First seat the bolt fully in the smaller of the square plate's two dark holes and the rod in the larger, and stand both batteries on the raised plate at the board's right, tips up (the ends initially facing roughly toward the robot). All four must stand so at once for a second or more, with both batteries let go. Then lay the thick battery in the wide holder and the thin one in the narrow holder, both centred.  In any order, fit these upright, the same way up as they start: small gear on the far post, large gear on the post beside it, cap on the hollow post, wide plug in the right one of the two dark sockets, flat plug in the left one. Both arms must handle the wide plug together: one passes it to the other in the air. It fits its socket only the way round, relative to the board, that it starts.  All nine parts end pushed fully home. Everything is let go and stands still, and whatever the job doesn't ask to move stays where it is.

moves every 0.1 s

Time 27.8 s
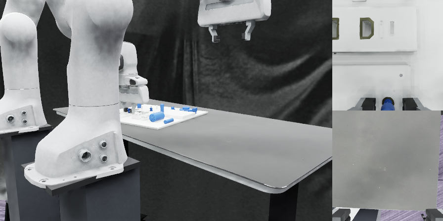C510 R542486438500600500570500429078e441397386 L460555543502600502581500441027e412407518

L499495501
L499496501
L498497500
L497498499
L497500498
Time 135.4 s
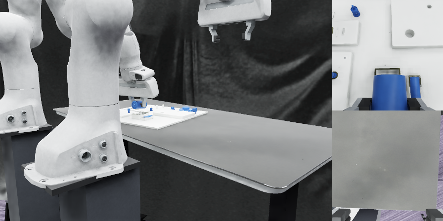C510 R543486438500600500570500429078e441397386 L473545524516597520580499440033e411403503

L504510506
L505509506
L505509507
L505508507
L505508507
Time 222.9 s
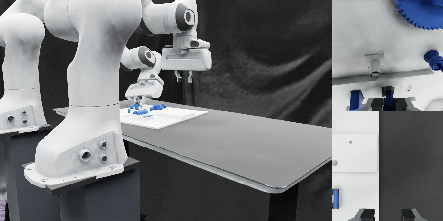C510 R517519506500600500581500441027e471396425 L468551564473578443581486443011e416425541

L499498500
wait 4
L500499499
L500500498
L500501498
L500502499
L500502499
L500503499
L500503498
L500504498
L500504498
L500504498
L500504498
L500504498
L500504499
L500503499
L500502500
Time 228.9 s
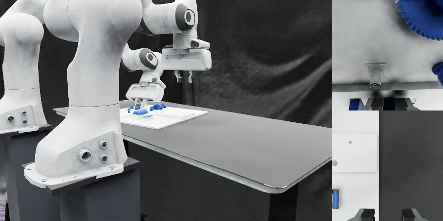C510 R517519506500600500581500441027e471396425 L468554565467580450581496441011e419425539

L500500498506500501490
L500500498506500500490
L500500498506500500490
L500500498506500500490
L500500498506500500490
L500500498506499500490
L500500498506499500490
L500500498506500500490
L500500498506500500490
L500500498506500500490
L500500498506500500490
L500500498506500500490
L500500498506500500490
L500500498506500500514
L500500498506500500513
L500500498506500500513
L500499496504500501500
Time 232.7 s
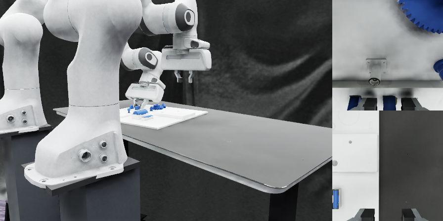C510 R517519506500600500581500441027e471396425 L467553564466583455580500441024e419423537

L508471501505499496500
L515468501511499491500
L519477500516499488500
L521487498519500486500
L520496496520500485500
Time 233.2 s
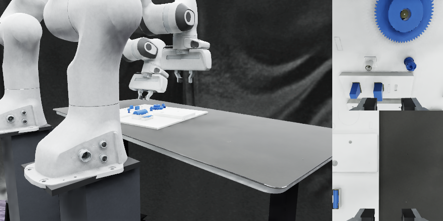C510 R517519506500600500581500441027e471396425 L475544565477592467581499442024e415416531

L519501497521501485500
L518504499520501486500
L516504500519501487500
L511503502514501491500
L505506503510501494500
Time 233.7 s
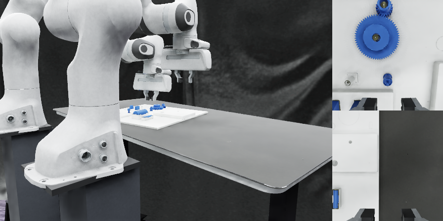C510 R517519506500600500581500441027e471396425 L482545564493599487581499441024e415412526

L500508505506501497500
L498510506505500498500
L498511506504500499500
L500513506504500499500
L501515505504501499500
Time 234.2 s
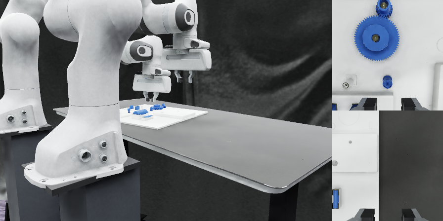C510 R517519506500600500581500441027e471396425 L482546564495599490581499441024e415412525

L502515505503501499500
L502514505503501499500
L502513506
L502512506
L501511506
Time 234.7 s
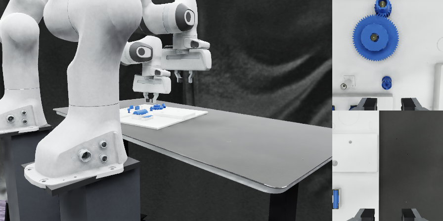C510 R517519506500600500581500441027e471396425 L482547564495600491581499441024e415413525

L501511506
L501510505
L501508504
L502504502
L503500502
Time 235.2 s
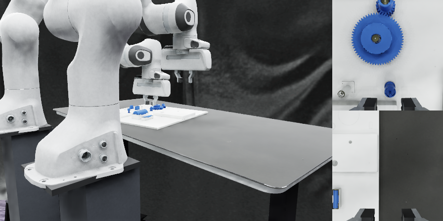C510 R517519506500600500581500441027e471396425 L482550565496600493580500441024e417414526

L503498502
L503497502
L502498502
hold
hold
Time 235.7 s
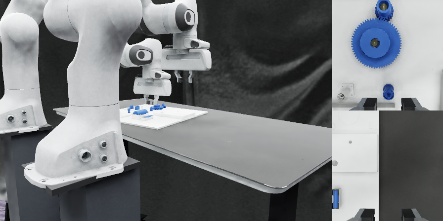C510 R517519506500600500581500441027e471396425 L483550565496600494580499441024e417414526

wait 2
L499503499
L499505499
L500508500
L500510500
L501511501
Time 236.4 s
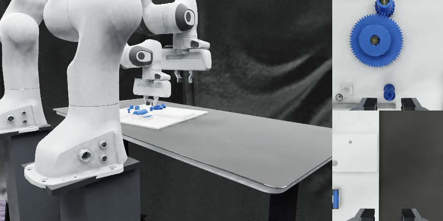C510 R517519506500600500581500441027e471396425 L482551565495600493580500441024e418415527

L502511501
L502511501
L502510501
L503509502
L503508502
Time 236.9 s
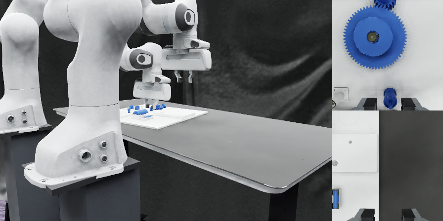C510 R517519506500600500581500441027e471396425 L482555565494600492580500441024e419417528

L503505502
L503504501
L503502501
L502502501
L502501501
L502501501
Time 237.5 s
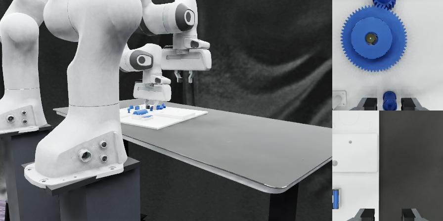C510 R517519506500600500581500441027e471396425 L482555565495600493580500441024e420418528

L502501501
hold
hold
hold
hold
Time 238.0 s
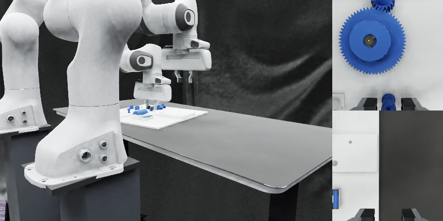C510 R517519506500600500581500441027e471396425 L483556565496600493580500441024e420418528

hold
L499500500500499500476
L499500500500499500476
L499500499500500500488
L500500499500500500488
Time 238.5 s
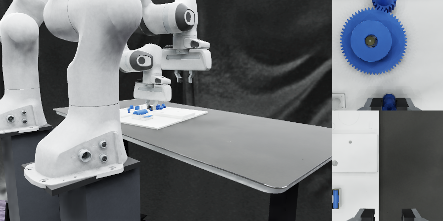C510 R517519506500600500581500441027e471396425 L483556565496600493581500441013e420417528

L500500499500500500488
L499491499
L499481500
L487471508503500498490
L476461515505500496490
L466461518507500495490
L461465516507501495490
L461472511506501496490
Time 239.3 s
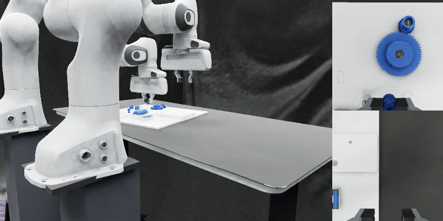C510 R517519506500600500581500441027e471396425 L478548572500600501582500442013e415413526

L469479505503502497490
L478491500501502498490
L485499497500503498490
L489504497
L490506498
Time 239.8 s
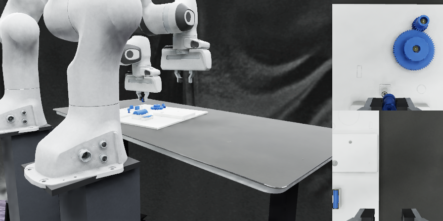C510 R517519506500600500581500441027e471396425 L473546573502600504582500442013e412410525

L492506499
L493506500
L494507500
L494507500
L495507500
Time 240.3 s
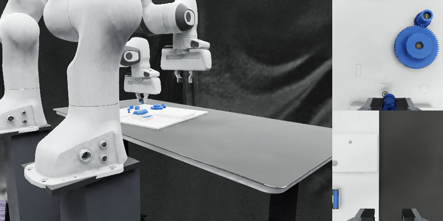C510 R517519506500600500581500441027e471396425 L472548573502600504582500442013e412411525

L495505501
L495504501
L495503501
L496503501
L496503501
L496503501
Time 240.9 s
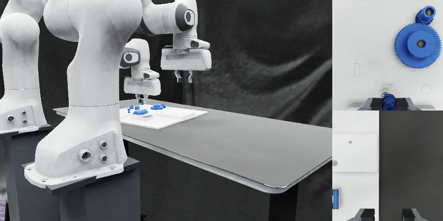C510 R517519506500600500581500441027e471396425 L472550573502600504582500442013e413411526

L496502501
L496501501
L496501501
L497500500
L499500498
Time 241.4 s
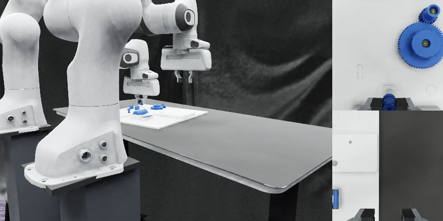C510 R517519506500600500581500441027e471396425 L471550574503600503581500441013e413412527

L500500497
L500500497
L500499498
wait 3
L500499500
L500500500
L500501500
hold
L500502500
L500503500
L500503500
L500503500
L500503501
L501503501
L501503501
L501503501
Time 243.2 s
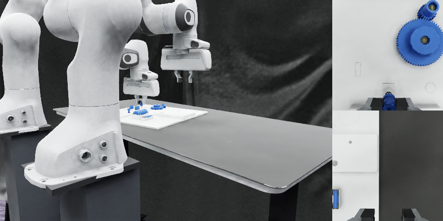C510 R517519506500600500581500441027e471396425 L470551573503600503580499440013e413412527

L501502501
hold
hold
hold
hold
hold
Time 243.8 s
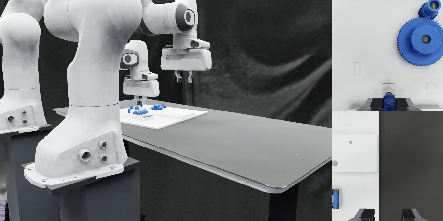C510 R517519506500600500581500441027e471396425 L470551573503600503581499441013e413412527

hold
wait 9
L501500500
L501500501
L501500501
L501500502
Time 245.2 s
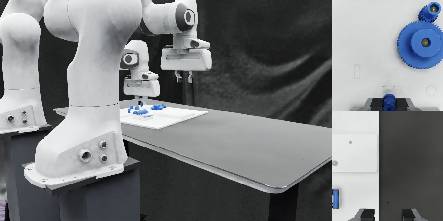C510 R517519506500600500581500441027e471396425 L471551573503600503581499441013e413412528

hold
L501501501
L500501500
L500502500
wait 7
L500500500
L501498500
L501497500
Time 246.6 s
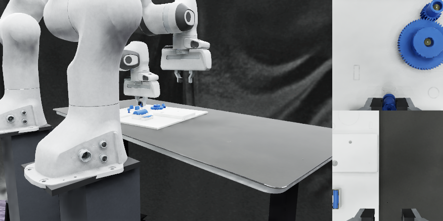C510 R517519506500600500581500441027e471396425 L471552574503600503581499441013e414413528

L501495501
L501495501
L502496502
L502496502
L502497502
L501497501
L501497501
L501497501
L501497501
L501497501
L501497501
L501497501
L501497501
L501497501
L501497501
L501497501
L501497501
L501497501
L501498501
L501498501
L500497500500500500490
L499497499499500501490
L499497499498500502490
L499498499497500503490
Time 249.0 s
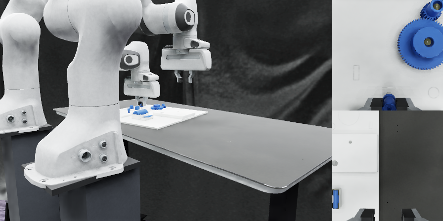C510 R517519506500600500581500441027e471396425 L471552574502600502581500441013e414413528

L499498499496500504490
L499499499495500504490
L499500499495500504490
L499501499495500503490
L500502499495499503490
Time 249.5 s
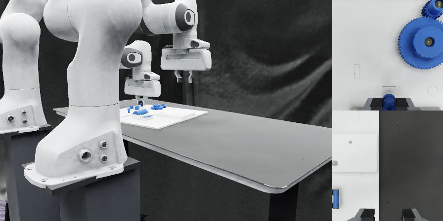C510 R517519506500600500581500441027e471396425 L471551574498600498581500441013e414413528

L500503499495499503490
L500504499496500502490
L499506499497500501490
L496508497497500502490
L493511494496500502490
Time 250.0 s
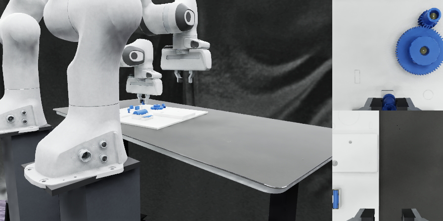C510 R517519506500600500581500441027e471396425 L473550575497600497581500441013e414413528

L493511494496500502490
L493511494496500502490
L494510495497499502490
L496508496
L497507497
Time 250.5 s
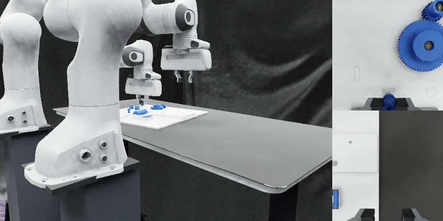C510 R517519506500600500581500441027e471396425 L472551574496600494581500441013e413414529

L497507497
L497507497
L497506497
L497506497
L497506497
L497506497
L497506497
L497506497
L497506497
L499502498
L500499500500500500490
L500497500
L500496500
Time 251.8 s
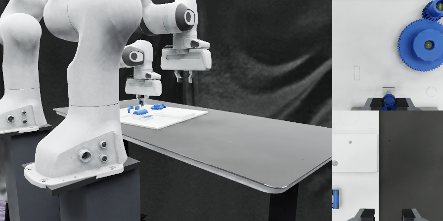C510 R517519506500600500581500441027e471396425 L472551574496600494581499441013e413414529

L499494499503500498490
L498493498506500496490
L497492496508500494490
L496490495511500493490
L495492494509500495490
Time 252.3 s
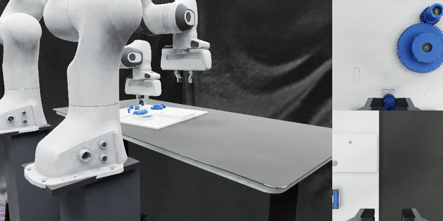C510 R517519506500600500581500441027e471396425 L472551575501600498581498441012e413413529

L495493494507500497490
L495494494505500499490
L495495494505500499490
L495495494505500500490
L495496494504500500490
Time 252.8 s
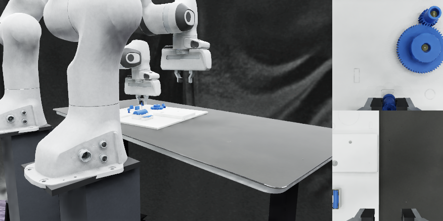C510 R517519506500600500581500441027e471396425 L472551575503600500581498441012e413413529

L495496494504500500490
L495496494504500500490
L495496494504500500490
L495496494504500500490
L495496494503500500490
L495496494
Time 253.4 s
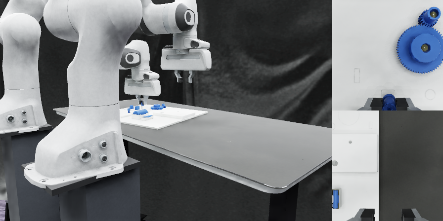C510 R517519506500600500581500441027e471396425 L472551575503600501581498441012e413413528

L495496494
L495496494
L495496494
L495496494
L496496496
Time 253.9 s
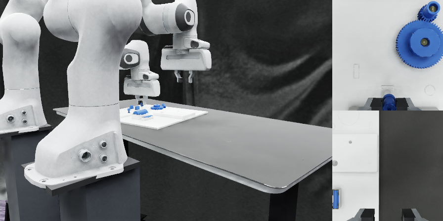C510 R517519506500600500581500441027e471396425 L471551573503600502581499441012e413412528

L498496500
L500495502
L502495504
L503495505
L503496505
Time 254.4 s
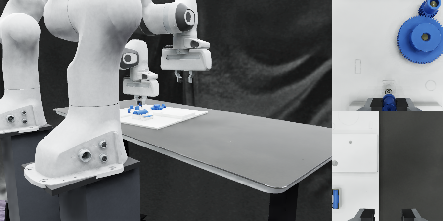C510 R517519506500600500581500441027e471396425 L470551572502600503581500441012e413412527

L503497504
L502498503
L502500502
L502501502
L501501501
L501501501
L501501501
L501501501
L501501501
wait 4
L500503501
L500504501
L500504501
L500505501
L501506501
L501506501
L501506501
L501506501
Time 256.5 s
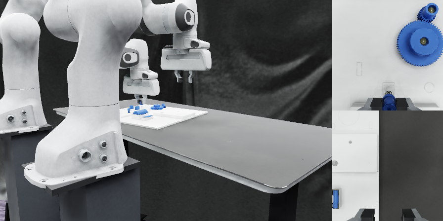C510 R517519506500600500581500441027e471396425 L471550573503600503581499441012e412411527

L501506501
L501505501
L501504501
L501502501
hold
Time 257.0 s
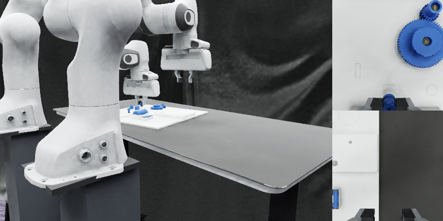C510 R517519506500600500581500441027e471396425 L471551573502600503581500441012e413412527

hold
hold
hold
hold
L501499500
hold
L501499501
hold
L502500501
L501500501
L501501501
hold
L500502500
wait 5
L500500500
L500500499499500501490
L499500499497500502490
L499500499496500503490
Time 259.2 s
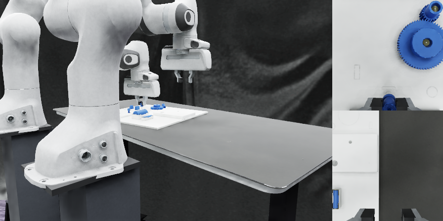C510 R517519506500600500581500441027e471396425 L471552573503600502581499441012e413413528

L499500499495500504490
L499500500495500505490
L500500499494500505490
L500501499494500504490
L500501499494499504490
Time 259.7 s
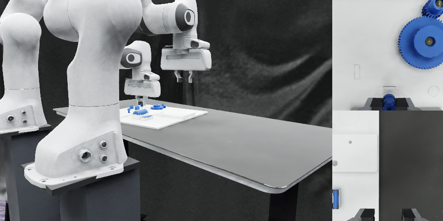C510 R517519506500600500581500441027e471396425 L471552574498600498580500440013e413413529

L500502499495499503490
L500502499496499502490
L500501499496499502490
L500501499497499501490
L500500499497499501490
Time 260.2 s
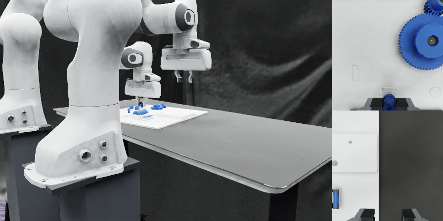C510 R517519506500600500581500441027e471396425 L471553574496600496580501440013e414414530

hold
hold
hold
hold
hold
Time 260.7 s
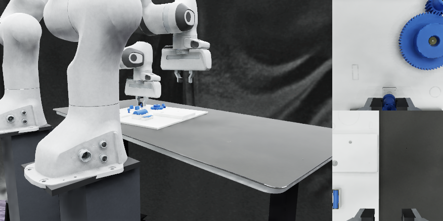C510 R517519506500600500581500441027e471396425 L471553574495600493580500441013e414414530

hold
hold
L500500499500500500516
L500500499500500500516
L500500499500500500516
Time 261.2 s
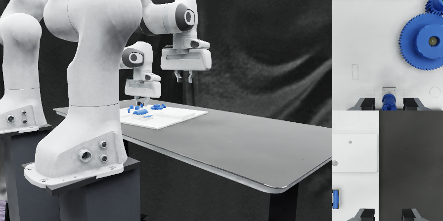C510 R517519506500600500581500441027e471396425 L471553574496600493581500441029e414414530

hold
hold
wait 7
L499487499
L499474499
L490453501501500499500
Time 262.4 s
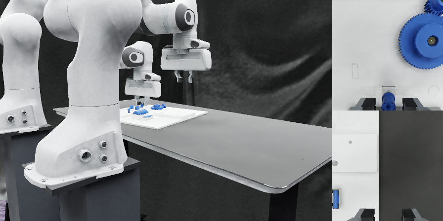C510 R517519506500600500581500441027e471396425 L471551574495600493581500441027e412413529

L481434502503500498500
L465424504505500497500
L464440501504499497500
L452443499505499497500
L452453497505500498500
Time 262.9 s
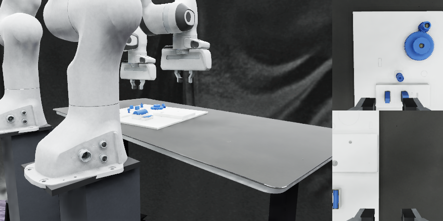C510 R517519506500600500581500441027e471396425 L465531577499600497581499441027e401403520

L454457497504500498500
L465469496503500498500
L476479495
L484488494
L489494495
